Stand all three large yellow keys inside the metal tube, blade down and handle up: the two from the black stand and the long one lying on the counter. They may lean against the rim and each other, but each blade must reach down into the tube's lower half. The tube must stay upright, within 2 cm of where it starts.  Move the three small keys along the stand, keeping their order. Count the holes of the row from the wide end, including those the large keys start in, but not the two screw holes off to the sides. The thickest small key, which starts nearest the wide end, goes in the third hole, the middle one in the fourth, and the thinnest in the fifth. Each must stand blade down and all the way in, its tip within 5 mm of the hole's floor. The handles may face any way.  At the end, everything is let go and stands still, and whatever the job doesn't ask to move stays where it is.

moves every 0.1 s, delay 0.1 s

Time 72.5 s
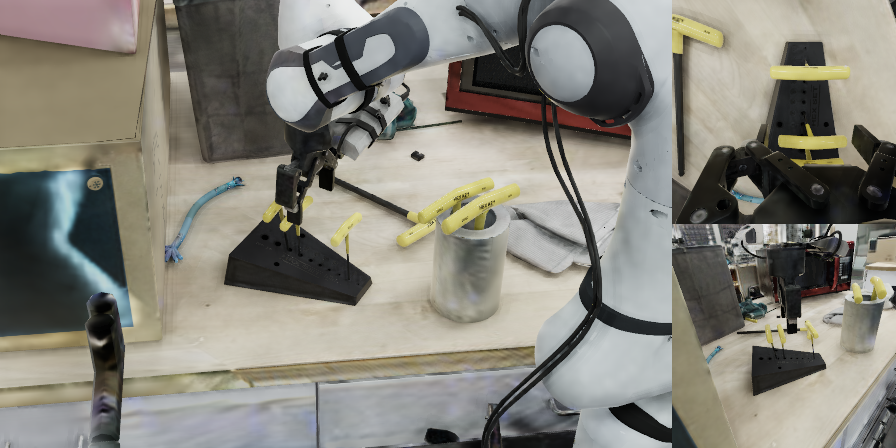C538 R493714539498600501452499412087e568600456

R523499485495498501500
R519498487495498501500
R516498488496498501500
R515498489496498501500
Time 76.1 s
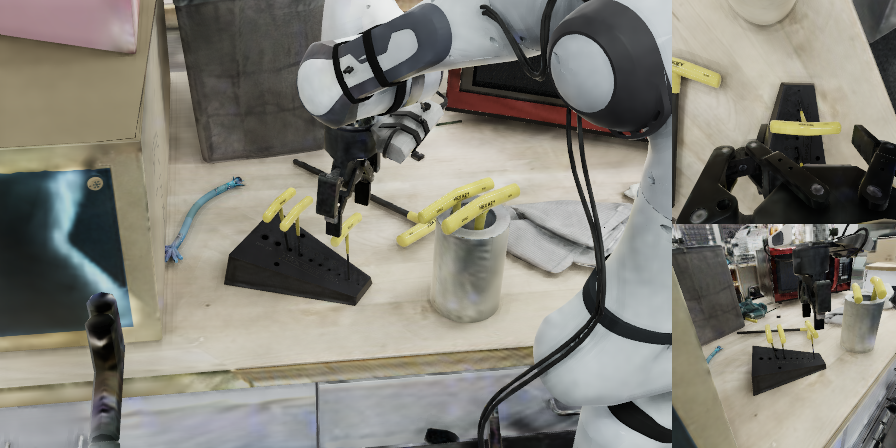C538 R505715532497600492455492411087e571598449

R500511501
R499511501
R499512501
R499512501
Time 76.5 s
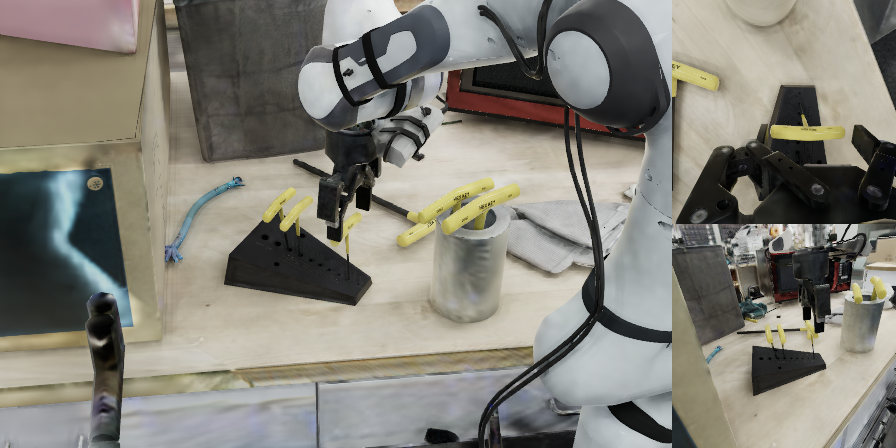C538 R505717532497600491454491412087e571598451

R500510501
R500507500
R500505500
R501504500
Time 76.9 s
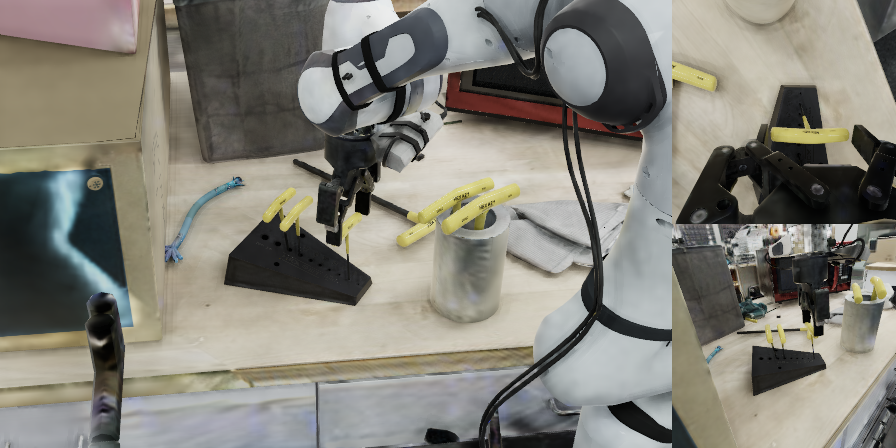C538 R505719532497600491454490412087e570599452

R501503500503501501500
R501503500
R501503499
hold
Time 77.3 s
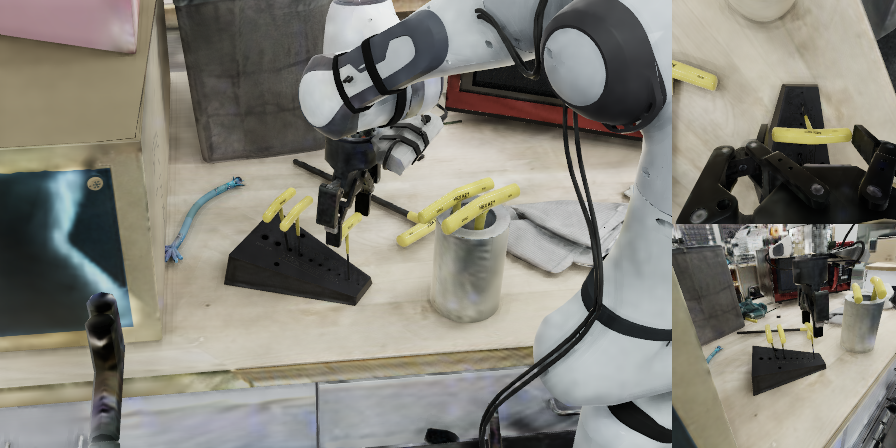C538 R505720533496600492454491412087e570599452

hold
R500497499
R500496499
R500497499
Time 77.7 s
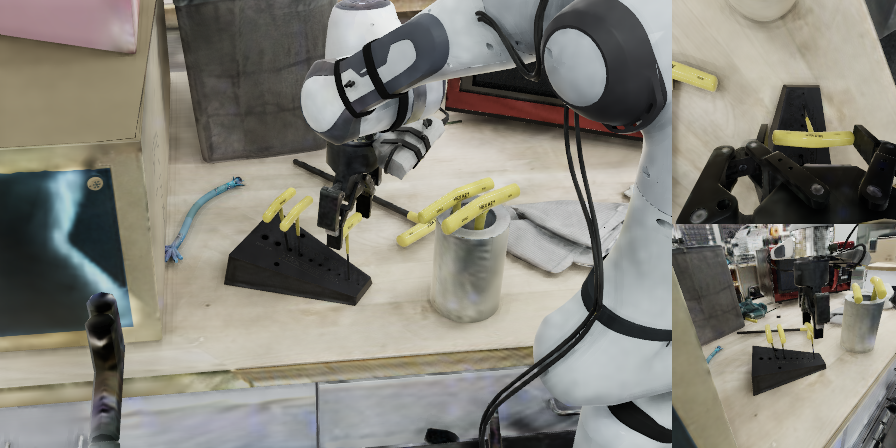C538 R505721533496600493454492412087e570598452

R500498498
hold
hold
hold
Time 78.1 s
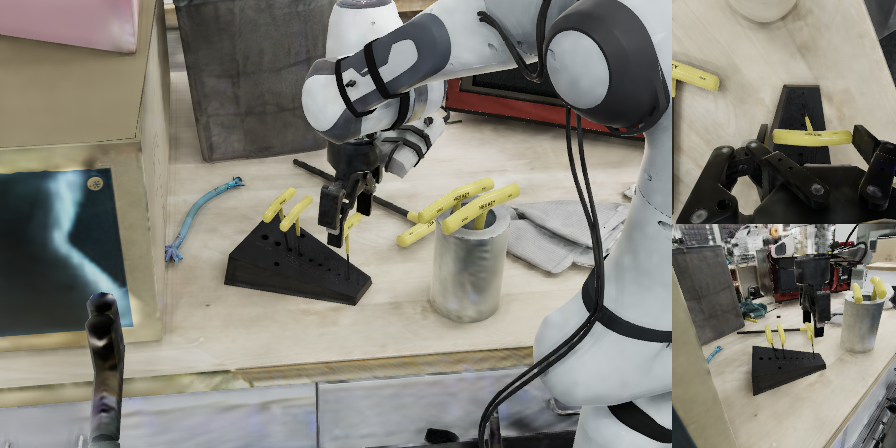C538 R505720533496600494454493412087e571598451

hold
hold
hold
R500500500499500500460
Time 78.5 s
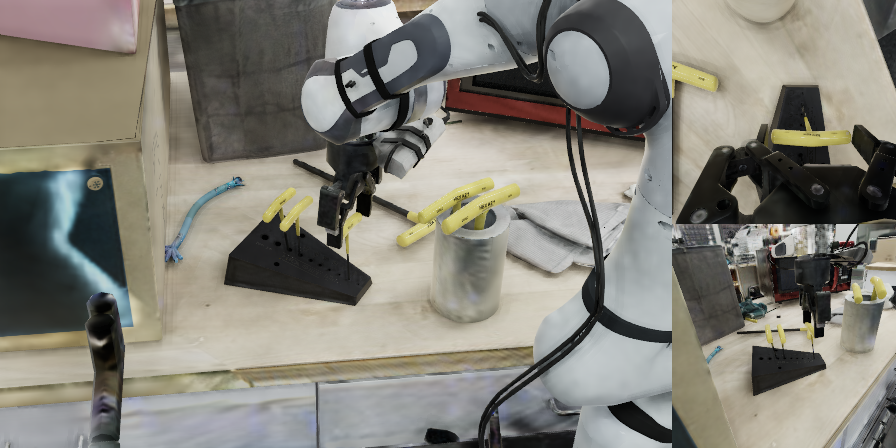C538 R505720532496600494453493412087e571598451

R500500500499500500460
R500500500499500500460
R500501500499500500460
R500501500499500500460
